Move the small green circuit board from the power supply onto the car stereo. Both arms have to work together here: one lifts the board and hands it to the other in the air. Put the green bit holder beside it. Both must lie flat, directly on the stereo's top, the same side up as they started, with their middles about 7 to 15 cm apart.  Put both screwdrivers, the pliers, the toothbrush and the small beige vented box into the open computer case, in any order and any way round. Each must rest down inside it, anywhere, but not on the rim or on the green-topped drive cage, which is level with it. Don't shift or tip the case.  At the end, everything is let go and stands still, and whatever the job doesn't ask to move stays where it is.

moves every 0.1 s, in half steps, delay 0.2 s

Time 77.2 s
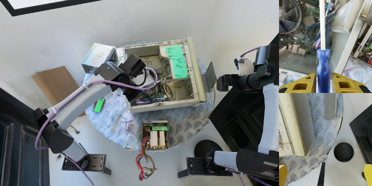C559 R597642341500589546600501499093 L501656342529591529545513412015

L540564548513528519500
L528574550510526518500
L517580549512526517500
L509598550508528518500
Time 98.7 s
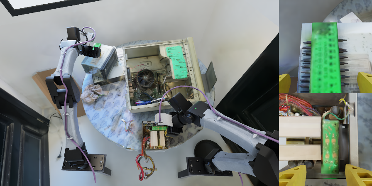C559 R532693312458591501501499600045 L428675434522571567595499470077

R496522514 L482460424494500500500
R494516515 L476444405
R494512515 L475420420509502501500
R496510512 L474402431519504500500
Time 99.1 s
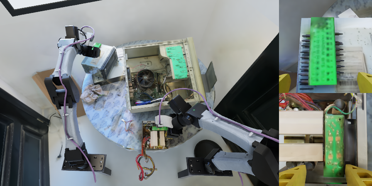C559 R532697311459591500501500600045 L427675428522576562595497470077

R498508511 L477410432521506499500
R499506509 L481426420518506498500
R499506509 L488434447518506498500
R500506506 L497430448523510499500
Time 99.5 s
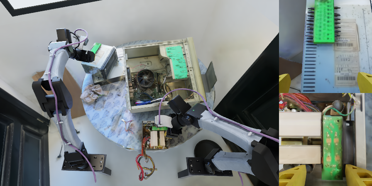C559 R532698312458591501501500600045 L422670415520577560596497472077

R499506504 L505432441523514499500
R501506504 L508438417520514497500
R503506503 L505434441520512497500
R503504503499502498495 L514432442525516498500
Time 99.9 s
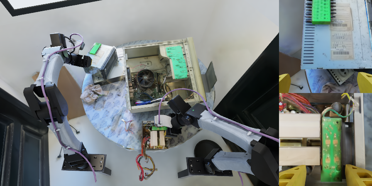C559 R531698312457590501500499600045 L420668404522577560595496470077

R505506502499502498495 L525442437524520496500
R504504501499502498492 L532454415520522495500
R506504500499502498492 L524450441520518495500
R508504497499500496492 L532446445524520496495
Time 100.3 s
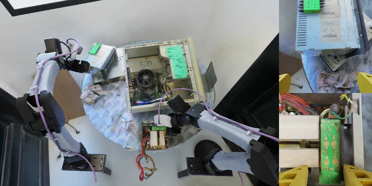C559 R531698313456590501500499600039 L421665393525575561594496466077

R507502496497500497492 L543456439523524494495
R506502494497500497492 L553466421521528493493
R506502492497500497492 L542460443521522493500
R503490490497498497492 L544456445523524494494
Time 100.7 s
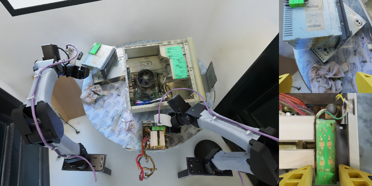C559 R531698314456590503501497600028 L425663383531572562591496459072

R503480490497500497495 L551464438521526493495
R503468490497500497495 L559470420521528493500
R504468492497500499506 L548466441519524494500
R496460495 L551466438519524494495
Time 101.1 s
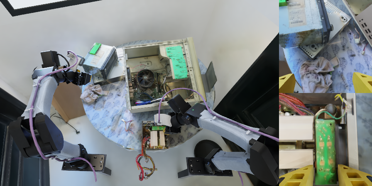C559 R531698314457590503502497600026 L431661374538569562587495451066

R489452498499500504500 L555474433516526492495
R484442497500500506500 L566482414516530490500
R485448499501500508500 L555476433514526491500
R466442501503500514500 L558478429514528491495
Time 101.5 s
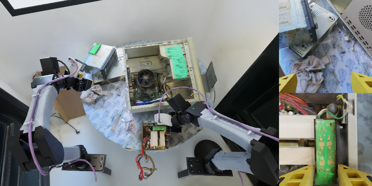C559 R532696313458591501502499600026 L436660366544565562583497444061

R448430503505502520500 L563488424509530490495
R430418505504502524500 L571494406509534489500
R441428506503502522500 L557490426508528491500
R438428504502504525500 L559492425508530491495
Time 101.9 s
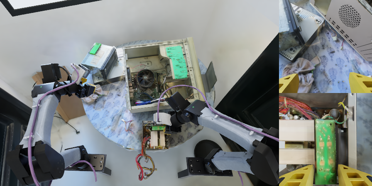C559 R529692313458591500501500600026 L442658357551561560577499436057

R431430502500504525500 L566498422505532490495
R418420501500502530500 L576504406503538490500
R417418503500502532500 L580502405505542490500
R422420506500502532500 L580504407505544490500
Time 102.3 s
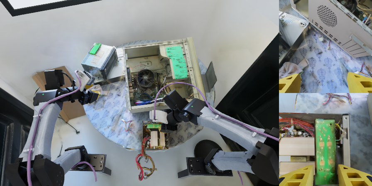C559 R523686313453588502502499600026 L450658348559559555568500427053

R427426508501502529500 L574508413503540490500
R440436510503502527500 L575512415501542491500
R451444511504500524500 L575510417501542491500
R459450510505500521500 L564510427499538492500
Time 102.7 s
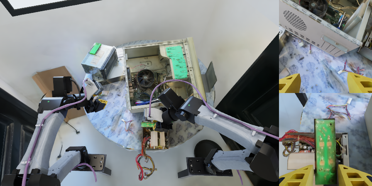C559 R516681312449586500503501600026 L461659337569557544553501415053

R461450509505500521500 L565512429500540494495
R461452509507500521500 L568512432502542493495
R461452509507498521500 L558512440502536493500
R467456509506498519500 L552510448502534493500
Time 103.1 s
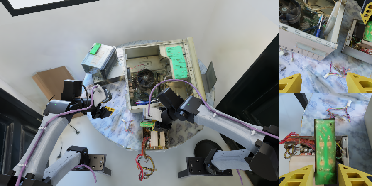C559 R515680312448585500504502600026 L471662329577557529536500407049

R477468508505498515500 L550506460504532492500
R489484504503500508500 L551508464506534492500
R496494501 L542506469504528492500
L533504474506522492500
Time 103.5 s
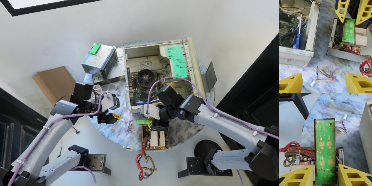C559 R511675314441581502503500600026 L480665321580558515520498402048

L530500475505520490500
L528502476503520490500
L526502478502518493500
L524500477502518493500
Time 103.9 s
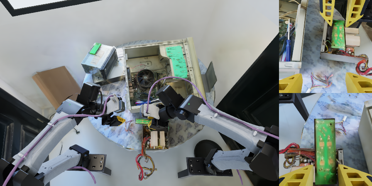C559 R510675314440580502504500600026 L484666319581558507510499401048

L522498478503516490500
L521496480505516490500
L519496481505516490500
L515496482503512490500
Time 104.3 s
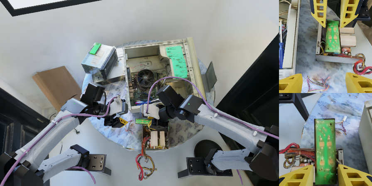C559 R510675314440580502504500600026 L487668317581559502504498400048

L511494483501510491500
L507492485501508491500
L508494487501508491500
L508494487501508491500
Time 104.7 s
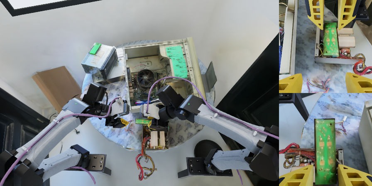C559 R510675314440580502504500600026 L489668316581559501502499400048

L508494487501508491500
L506494487501508491500
L502494489502506493500
L502494493
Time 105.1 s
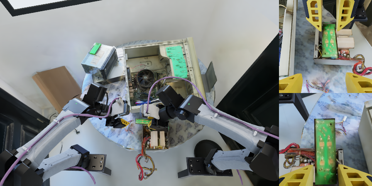C559 R510675314440580502504500600026 L489668316582558499500499400048

L499494496
L499494498
L498496501
hold
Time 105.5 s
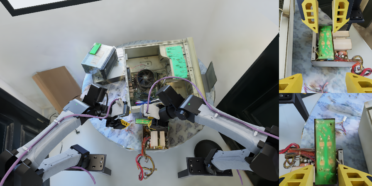C559 R510675314440580502504500600026 L490667314583556497498499400048

hold
hold
L514510497498498501500
L526518495498496501500
L528520497
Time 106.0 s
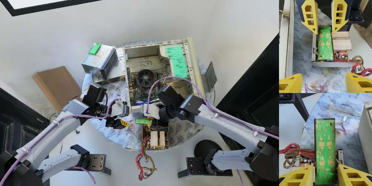C559 R510675314440580502504500600026 L490667314583555498497500400048

L527514505500490500500
L524508515502488499500
L524508515503488501500
L518506517501488502500
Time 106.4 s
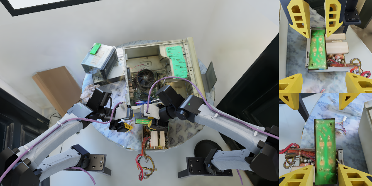C559 R510675314440580502504500600026 L494670311584554494495498400048

L517506518501488502500
L517510518499490504500
L518512517499490504500
L518514517499490504500
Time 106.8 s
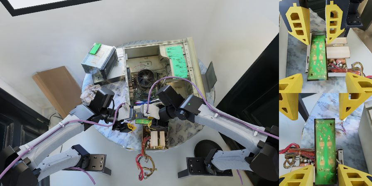C559 R510675314440580502504500600026 L497670311585553496496499400048

L513514519498490505500
L508514518498490507500
L504514518498490507500
L503512516498492507500
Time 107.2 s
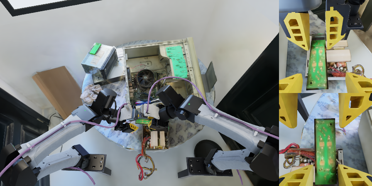C559 R510675314440580502504500600026 L499670311585552496496500400048

L503512516499492504495
L503510516499492504495
L503508514499494504490
L501506508499496504490
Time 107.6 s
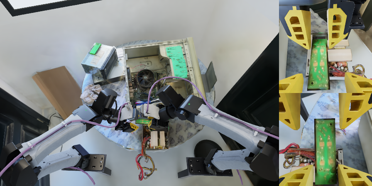C559 R510675314440580502504500600026 L499670312585553497497499400045

L501502504501498502490
L501496502500498500490
L501494502502500499490
L500494500501500497490
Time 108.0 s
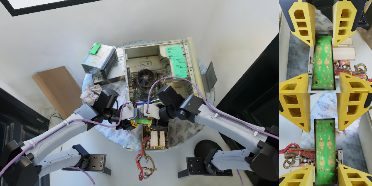C559 R510675314440580502504500600026 L500672313584555499500499400031

L500494500501500497490
L500494500501500497495
L500494500501500497495
L500494500501500497495
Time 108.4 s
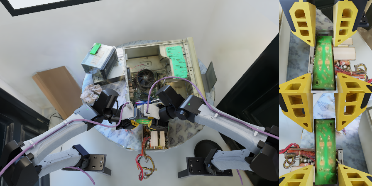C559 R510675314440580502504500600026 L500672313583555499500499400026

L500494500501500497505
L500496500
L502494499
L502494499
L502496499
L500496500
L500496500
L502496499
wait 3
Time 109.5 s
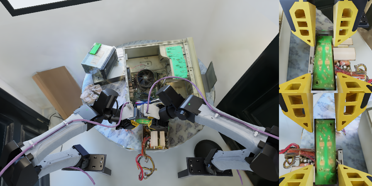C559 R510674314440580502504500600026 L500672313584555499500499400026

R502502499500500500523
R502502499500500500523
R502502499500500500513
L496510495496502506500
L496512493496502506500
